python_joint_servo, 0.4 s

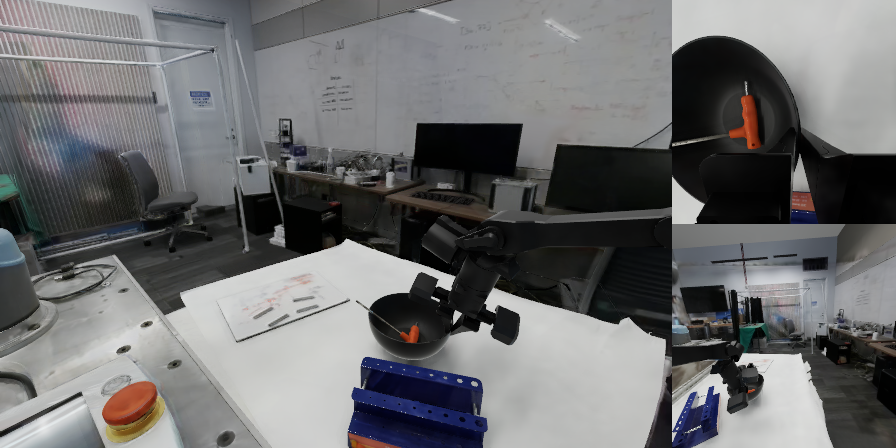R joints 8 141 124 -55 7 70, 547 55 77, 32 -8 -94, -85 -46 -25, 2. Camera 234 530 490, 78 -53 -34, -57 -82 -2
arm.servo_j([0.137, 2.453, 2.156, -0.958, 0.124, 1.224])
arm.gripper.move(0.002)

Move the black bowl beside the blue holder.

arm.servo_j([0.136, 2.457, 2.116, -0.910, 0.121, 1.222])
arm.gripper.move(0.000)
